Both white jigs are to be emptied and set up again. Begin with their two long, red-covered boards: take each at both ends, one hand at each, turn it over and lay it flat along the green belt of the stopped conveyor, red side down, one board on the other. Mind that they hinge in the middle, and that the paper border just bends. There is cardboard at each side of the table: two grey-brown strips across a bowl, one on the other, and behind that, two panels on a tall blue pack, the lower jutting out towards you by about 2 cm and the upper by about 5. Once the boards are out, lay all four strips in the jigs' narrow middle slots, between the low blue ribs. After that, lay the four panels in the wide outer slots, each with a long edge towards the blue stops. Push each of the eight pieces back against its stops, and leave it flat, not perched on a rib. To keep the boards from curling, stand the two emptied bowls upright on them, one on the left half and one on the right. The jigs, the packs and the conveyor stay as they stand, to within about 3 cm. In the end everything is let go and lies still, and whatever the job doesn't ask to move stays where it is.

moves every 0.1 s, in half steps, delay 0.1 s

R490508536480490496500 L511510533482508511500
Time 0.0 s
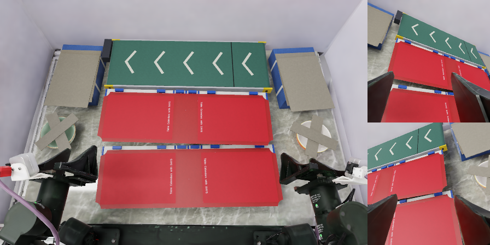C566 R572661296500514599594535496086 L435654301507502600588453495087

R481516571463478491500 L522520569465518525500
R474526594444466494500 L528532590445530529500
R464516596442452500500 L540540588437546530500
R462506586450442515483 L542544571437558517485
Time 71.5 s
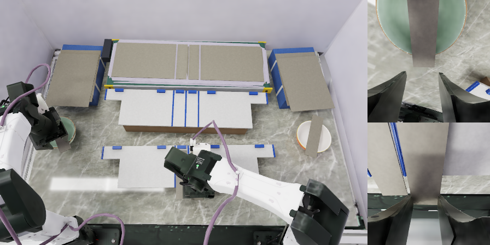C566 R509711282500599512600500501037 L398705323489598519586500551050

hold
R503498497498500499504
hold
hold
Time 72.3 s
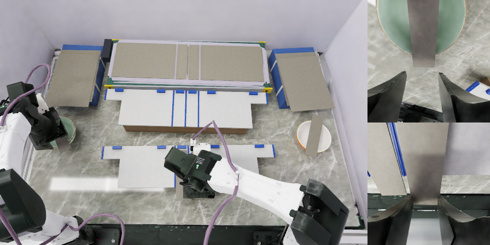C566 R510711282501599511600499501037 L398705323489598519586500551050

hold
R498498499499500502490
R494504500499498502490 L500524500
R490508502497496503504 L502548501500504500500
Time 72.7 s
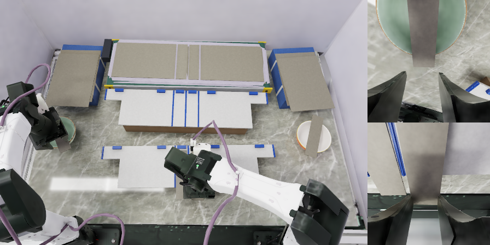C566 R510711282501599511600499501037 L398705323489598519586500551050

R490508502 L500560503
R490506502 L499558510
R489502504499496504490 L494540519
R489500504499496504490 L494530519
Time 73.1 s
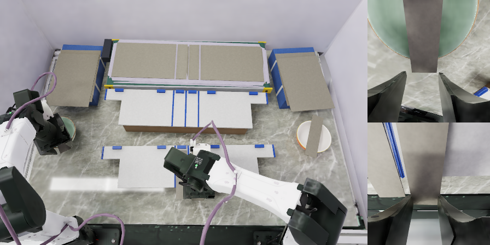C566 R510712282502599511600498501037 L398711321489598518586500551050

R489500504499496504504 L496522517
R489500504499496504500 L498522511
R489500504500496506500 L498520509
R489498504500498506490 L500520506
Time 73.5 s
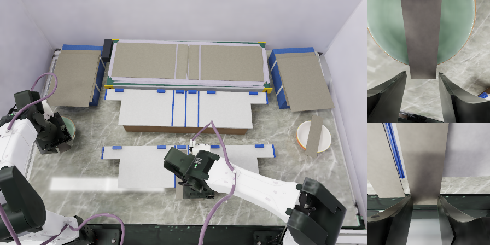C566 R510713281502599510600498501037 L398712323488597521586500550050

R492496503 L500520506
R495496503500500503504 L499520504
R497496503 L500516503
R499498504 L500508503
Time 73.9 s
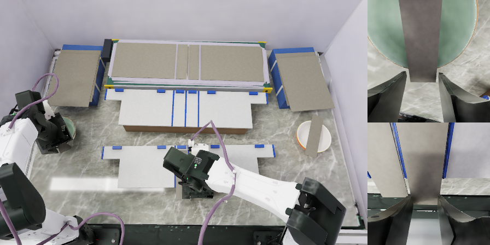C566 R509713281500600510600500502037 L398714323489597519586500550050

R500498503502500501490
R499498502
R499498502500500500504
hold
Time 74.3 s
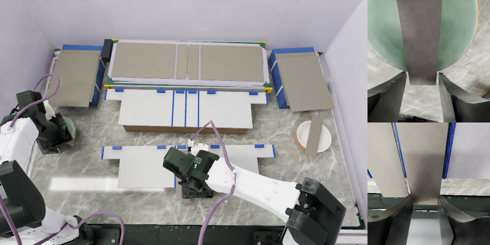C566 R508713282499599510600500503037 L398715323489597519587500550050

hold
R502498501501500498490
R502498504
R503498503501502498504
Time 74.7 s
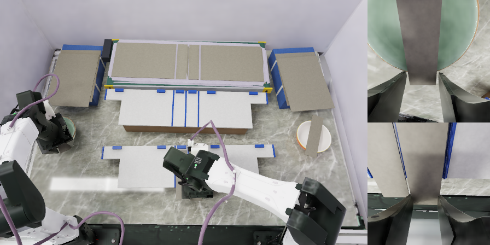C566 R508712282499599510600501503037 L398715323489597519587500550050

R503498503
R504500501
R504500501500502497490
R504500501
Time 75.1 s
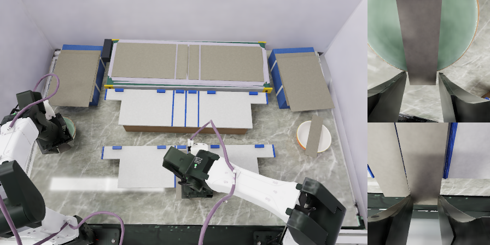C566 R508712282499599510600501503037 L398715323489597519587500550050

R504500501500502497504
R504502501
R504502501
R504502501501502498490
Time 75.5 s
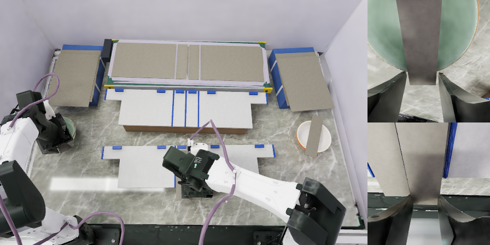C566 R508712282499599510600501503037 L398715323489597519587500550050

R503502503
R503502503500502500504
hold
hold
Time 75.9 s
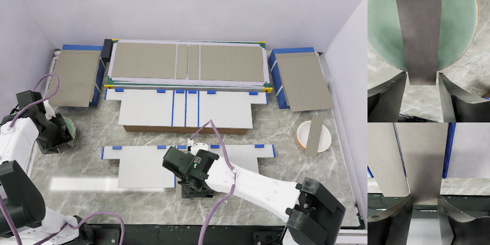C566 R508712282500599510600500503037 L398715323489597519587500550050

R500502500500500500490
R501502498
R501502498500500500504
hold
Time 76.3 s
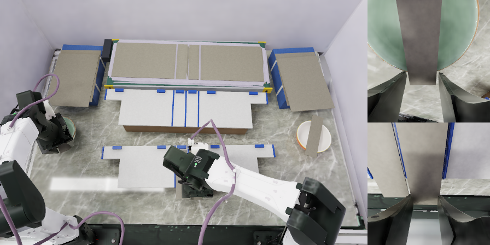C566 R508712282500599510600500502037 L398715323489597519587500550050

R502500501
R502502501500500500490
R502502501500500500504
hold
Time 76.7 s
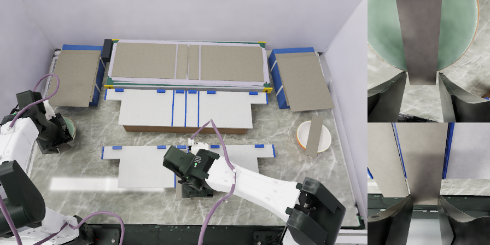C566 R508712282500599510600500502037 L398715323489597519587500550050

hold
R502500501500500500514
R500502500500500500512
R501502498500500500510
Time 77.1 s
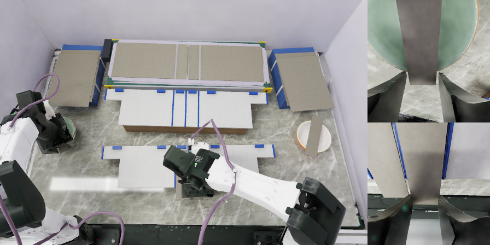C566 R508712282500599510600500502044 L398715323489597519587500550050

hold
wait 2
R497486492507500501500
R492472485513500501500
R482482460526502501500
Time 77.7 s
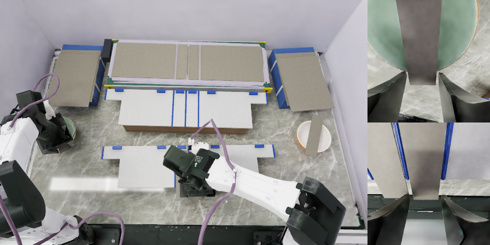C566 R508712283500599511600500501049 L398715323489597519587500550050

R469490436536502502500
R470512434540502503500
R475532452539506504500
R486532498530510505489
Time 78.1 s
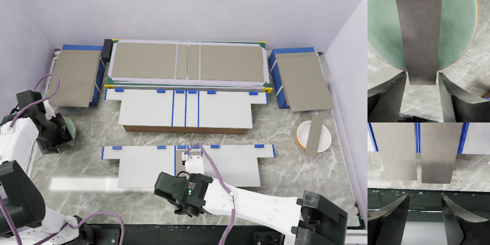C566 R505713272500597525600498506049 L398715323489598519587500550050

R489522528522512506489
R488506545513508506492
R492504546507506504500
R497504546506504500500 L500500500500500500485
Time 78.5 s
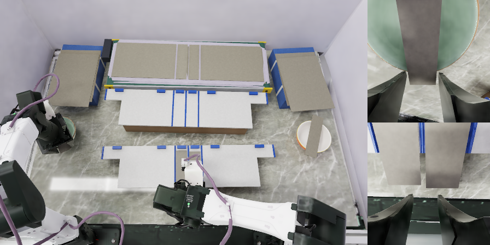C566 R503716274499594533600500501039 L398715323489598519587500550050

R499502541 L500500500500500500485
R494498534 L503488497500500500485
R491494532504498501500 L504474493500500500493
R489492525 L520436496500502500493
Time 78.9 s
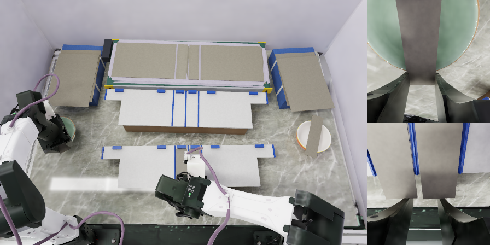C566 R505717278501594533600499499039 L398715323489598519587500550038

R489492525 L535402499500506500493
R489492519 L579390521503514500490
R488492516506500502500 L616396537503520500490
R490482502506500502500 L647428538497522497504
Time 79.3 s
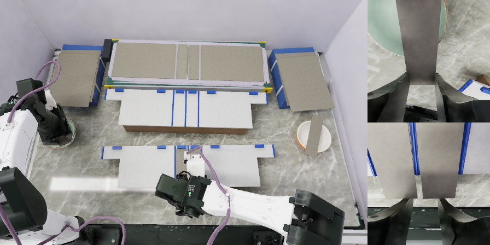C566 R505717278501595532600500499039 L405702328490597522590499543038

R492472491506500502500 L658456534491522498500
R516434522503504500500 L658484526489518498500
R538394554501508498500 L656502519487514502490
R567376593498512499500 L655508508492514503490
